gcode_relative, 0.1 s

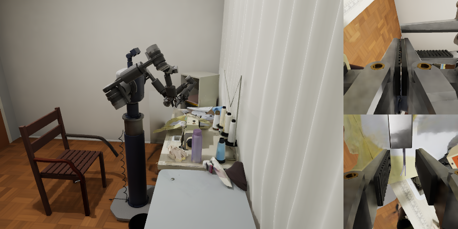R 356 36 266, 17 34 -93, 89 -45 0, 27. L 369 65 263, -42 -83 -38, -17 -33 93, 1. Camera 531 -1772 849, -10 93 -34, 99 11 0

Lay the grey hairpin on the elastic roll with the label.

T1 G91 G1 X0.0 Y0.0 Z0.0 A0.0 B0.0 C0.0 S32.5
T2 G91 G1 X0.0 Y0.0 Z0.0 A0.0 B0.0 C0.0 S0.0
